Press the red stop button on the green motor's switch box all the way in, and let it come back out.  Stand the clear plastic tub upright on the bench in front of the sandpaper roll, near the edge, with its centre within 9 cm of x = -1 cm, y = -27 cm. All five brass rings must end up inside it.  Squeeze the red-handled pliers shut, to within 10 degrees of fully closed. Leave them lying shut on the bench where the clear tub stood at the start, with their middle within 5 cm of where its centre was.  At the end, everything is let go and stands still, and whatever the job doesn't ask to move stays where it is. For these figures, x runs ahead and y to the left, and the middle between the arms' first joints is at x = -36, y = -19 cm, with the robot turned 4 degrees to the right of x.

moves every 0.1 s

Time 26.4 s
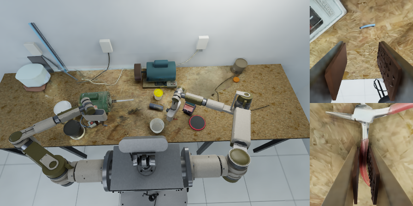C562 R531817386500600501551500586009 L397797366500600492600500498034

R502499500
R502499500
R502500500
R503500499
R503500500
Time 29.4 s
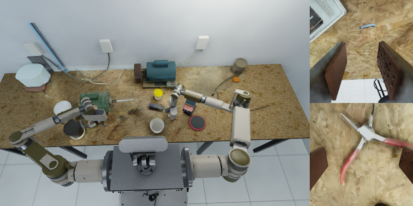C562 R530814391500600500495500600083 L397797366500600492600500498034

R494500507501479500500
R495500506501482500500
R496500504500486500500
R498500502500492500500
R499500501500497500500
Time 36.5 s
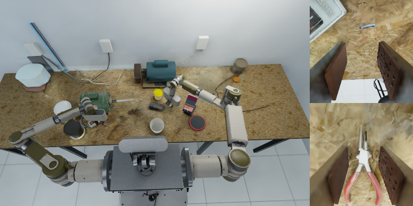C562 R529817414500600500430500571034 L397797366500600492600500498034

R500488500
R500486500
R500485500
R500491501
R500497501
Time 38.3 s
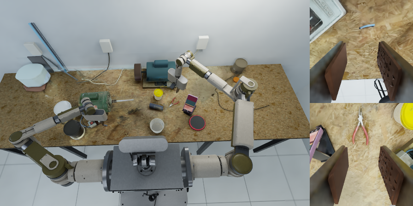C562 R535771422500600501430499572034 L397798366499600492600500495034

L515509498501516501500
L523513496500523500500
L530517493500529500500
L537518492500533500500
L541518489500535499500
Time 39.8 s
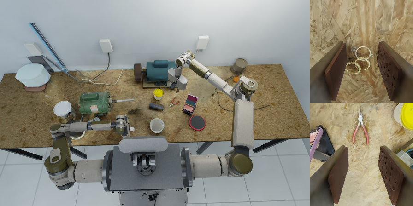C562 R535771422500600501430499571034 L446815353500600500513501401034

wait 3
L500501500
L500502499
L500502499
L500502500
L500503500
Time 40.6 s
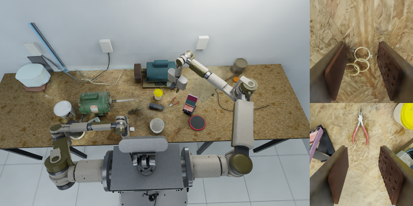C562 R535771422500600501430499571034 L446815352500600500513501401034

L500503500
L500502499
L500502499
L500503500
L500503500
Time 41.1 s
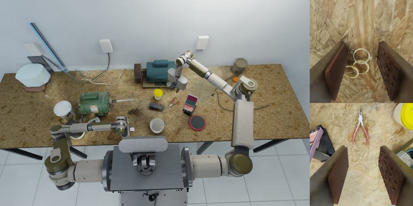C562 R535771422500600501430499571034 L446817352500600501513501401034

L500502499
L500502500
hold
hold
hold
hold
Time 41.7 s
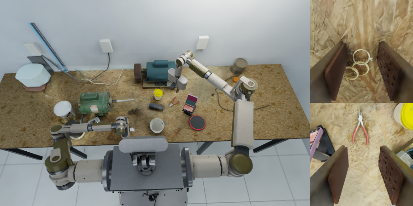C562 R535771422500600501430499571034 L446817352500600500513501401034

L500500500500500500466
L500500500500500500466
L500500500500500500479
L500500500500500500479
L500500500500500500479
L500494500
L500488500
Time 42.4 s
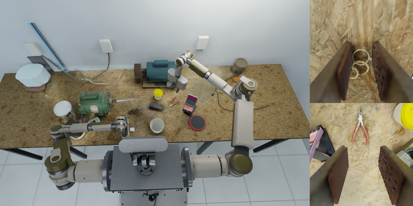C562 R535771422500600501430499571034 L446816352500600500512500401021

L500492501
hold
hold
hold
L506498503500501500490
L522492512500505500490
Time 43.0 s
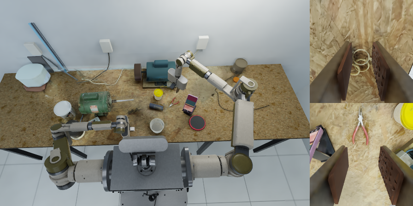C562 R535771422500600501430499571034 L448814353500600500511500401021

L543482522500511499490
L562472527500516499490
L574463525501518499490
L580456518501519500490
L577454508501520500490
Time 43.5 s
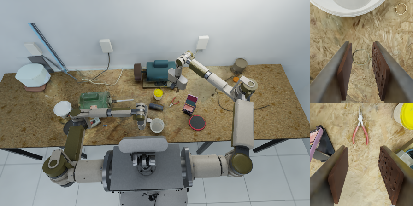C562 R535771422500600501430499571034 L478799365500600500484500401021

L569458499501518500490
L552468493500513501490
L533479494500508500490
L513492498500503500490
L502499500
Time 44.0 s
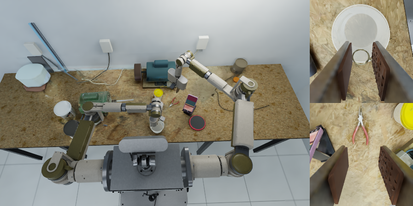C562 R535771422500600501430499571034 L501785365500600500464500407021

hold
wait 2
L502507501500501500490
L506528502500503499490
L508549500500505499490
L507561496500505500490
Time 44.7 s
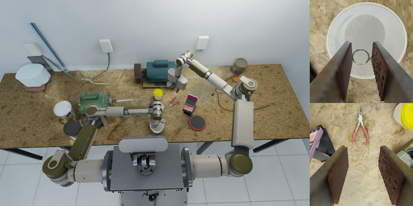C562 R535771422500600501430499571034 L502796366500600501460501408021

L505558491499505501490
L503540490499504501490
L501515495
L500503498
hold
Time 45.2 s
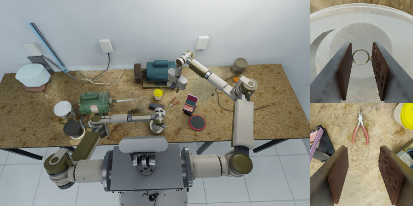C562 R535771422500600501430499571034 L504813364499600500455500411021

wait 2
L500495500500500500514
L500489500500500500513
L500492501500500500507
L500498501
hold
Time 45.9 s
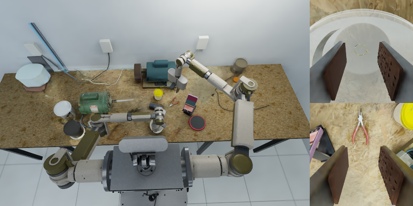C562 R535771422500600501430499571034 L504810364500600500455500411035

hold
L500492501500502500500
L499472505500507499500
L497451507500513499500
L494442506501516500500
L493445503501514500500
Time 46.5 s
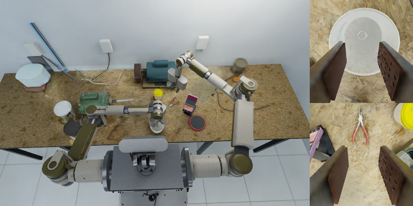C562 R535771422500600501430499571034 L503793365500600500440500420035

L494465501501509500500
L497485502501504501500
L500497501
hold
hold
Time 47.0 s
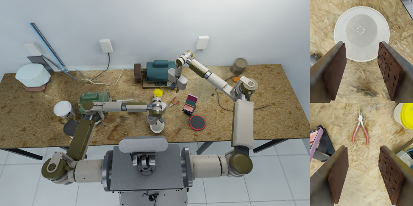C562 R535771422500600501430499571034 L501784365500600500434500425035

hold
L495503501
L482511505500502499500
L466521508500505499500
L449530509500506499500
L438536505499507499500
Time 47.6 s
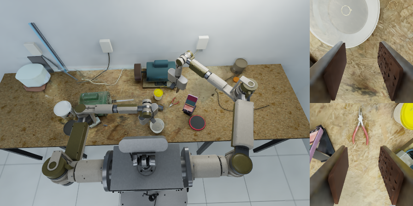C562 R535771422500600501430499571034 L488791368501600501429501430035

L428539498499508500500
L426539490500509500500
L426537482500509501500
L432531477500508502500
L442524476499507501500
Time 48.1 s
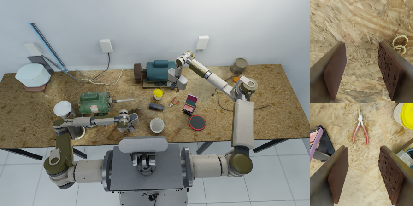C562 R535771422500600501430499571034 L449811359500600501416500445035

L457516479499505501500
L473510486
L490504494
L498501499
hold
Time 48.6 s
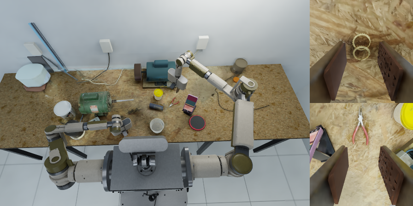C562 R535771422500600501430499571034 L439815354499600500415499447035

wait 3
L500502500
L500503500
L500502499
L500502499
L500503500
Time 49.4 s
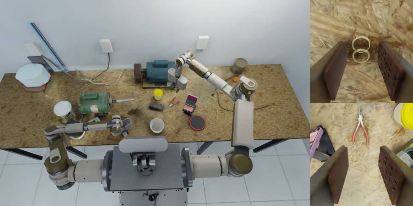C562 R535771422500600501430499571034 L440816353499600500415499448035

L500503500
L500502500
L501502500
L501502500
L500502499
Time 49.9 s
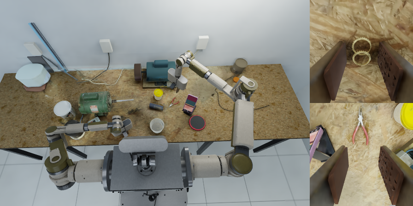C562 R535771422500600501430499571034 L440817353499600500415499448035

hold
hold
hold
hold
L500501500
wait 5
L500500500500501500465
L500500500500501500465
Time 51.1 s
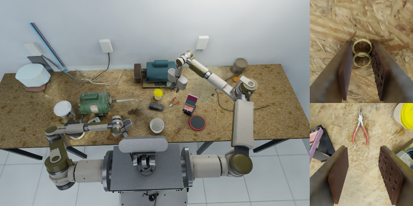C562 R535771422500600501430499571034 L440818353499600500414500448020

L500500500500500500480
L501500500500500500480
L500500501500500500480
L500494500
L500488500
L500492501
L500498501
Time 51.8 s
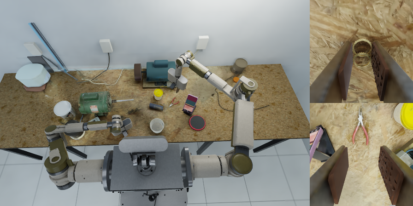C562 R535771422500600501430499571034 L440815353500600500414500449020

hold
hold
L505498502
L518494510500502499490
L535488518500504499490
L550481523500505499490
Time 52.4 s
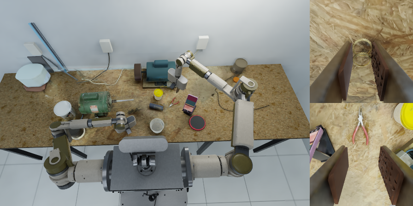C562 R535771422500600501430499571034 L450811359500600500413500451020

L564472524501506499490
L571465520501507499490
L573462512500507500490
L573460506500507500490
L568461498501507500490
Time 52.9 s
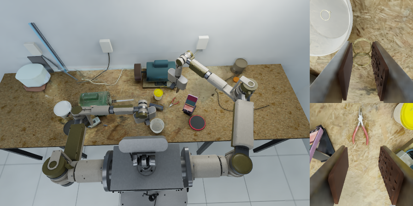C562 R535771422500600501430499571034 L482795367501600499408501460020

L556467493501506501490
L544475490500505501490
L526485493500503500490
L509494498
L502499500
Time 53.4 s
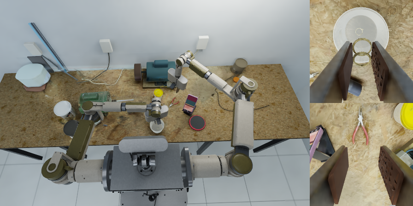C562 R535771422500600501430499571034 L501784365500600500406500467020

hold
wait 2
L500507503
L501528507500498500490
L502551509500497499490
L499563505500497500490
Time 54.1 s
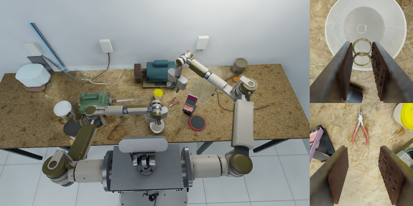C562 R535771422500600501430499571034 L501799369500600501407501464020

L496560500499497501490
L496542497
L498518497
L499504499
L500500500
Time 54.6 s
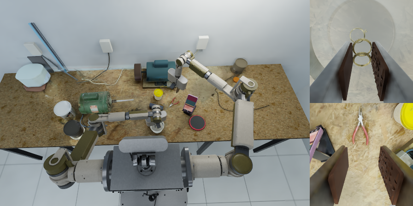C562 R535771422500600501430499571034 L500813368500600500407500462020

hold
hold
L500495500500499500514
L500489500500499500514
L500492500501500500507
L500498500
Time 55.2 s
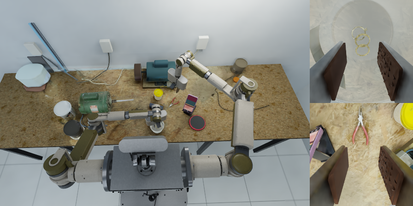C562 R535771422500600501430499571034 L500810368500600501408500462034

hold
hold
hold
L502484500500502500500
L505451498500506500500
L504429494500509500500
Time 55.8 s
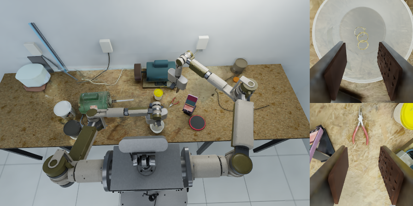C562 R535771422500600501430499571034 L501801367500600500406500465034

L501442492501507500500
L499474497501503500500
L500495501
hold
hold
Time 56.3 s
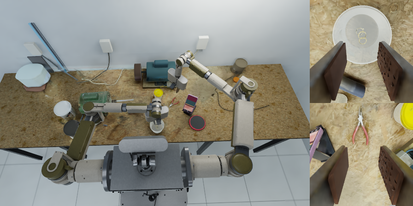C562 R535771422500600501430499571034 L501786365500600500404500472034

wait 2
L494503505500499500500
L477513517500496499500
L455526529500492498500
L435537534499489499500
L420544533499487500500
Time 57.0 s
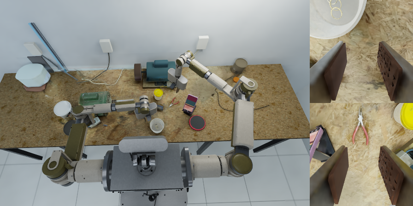C562 R535771422500600501430499571034 L479798377502600500409502459034

L412546527500487501500
L414544516500488502500
L428535507499491502500
L455521501499495501500
L482508500
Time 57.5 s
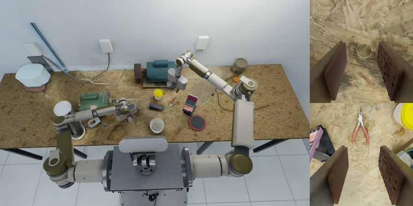C562 R535771422500600501430499571034 L446815382499600500416499446034

L496502499
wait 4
L500501500
L500502501
L500503501
L499503500
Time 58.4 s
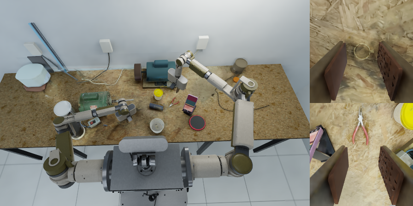C562 R535771422500600501430499571034 L445816381500600500416500446034

L499502500
L500502500
L500503500
L500503501
L500502501
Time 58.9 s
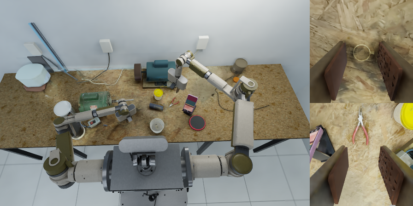C562 R535771422500600501430499571034 L445817382500600500416500446034

L500502500
hold
hold
hold
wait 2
L500501500500500500466
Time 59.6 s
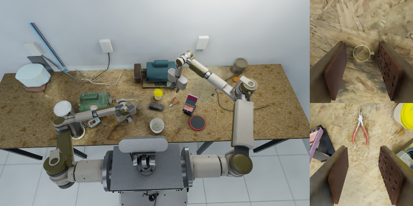C562 R535771422500600501430499571034 L445818382500600500416500446034

L500501500500500500466
L500500500500500500477
L500500500500500500477
L500500500500500500477
L500494500
L500488500
L499492501
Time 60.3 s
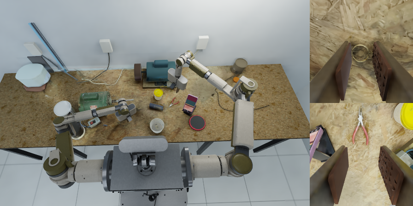C562 R535771422500600501430499571034 L445816382500600500416500446023

L499498501
hold
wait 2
L505498500500499500490
L519492499500496500490
L537484497500493499490
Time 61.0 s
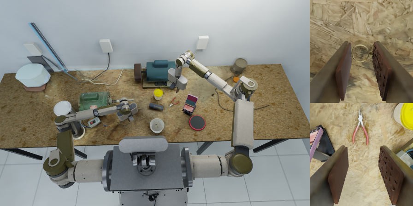C562 R535771422500600501430499571034 L451813381500600500418500442023

L551477494500492498490
L560472490500491499490
L565469485500490499490
L567467479500489500490
L563468474500489501490
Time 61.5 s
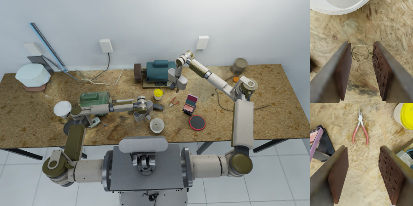C562 R535771422500600501430499571034 L482798375501600499432500426023

L556471472500491501490
L546476472501493500490
L534481478501494501490
L520489486
L508496494
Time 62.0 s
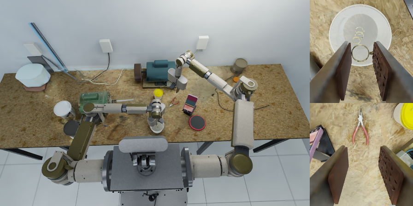C562 R535771422500600501430499571034 L501788365500600500441500419023

L501499499
hold
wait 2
L500507501500496500490
L499524504500486499490
L497543504500477499490
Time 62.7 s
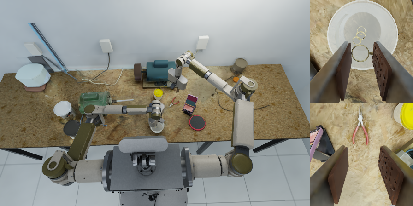C562 R535771422500600501430499571034 L500795366500600501454501411023

L493553502499473500490
L492551498499476501490
L494535496499484501490
L497515496499494500490
L499503499
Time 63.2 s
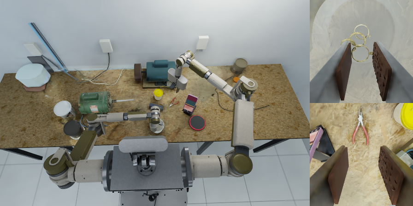C562 R535771422500600501430499571034 L498812366499600500482500402023

hold
hold
hold
L500495500500500500514
L500489501500500500511
L500492501500500500505
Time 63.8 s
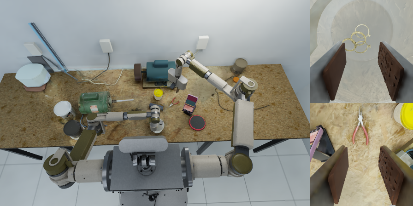C562 R535771422500600501430499571034 L498810366500600500482500402035

L500498501
hold
hold
L501495500500498500500
L504485500500492500500
L506474500501485500500
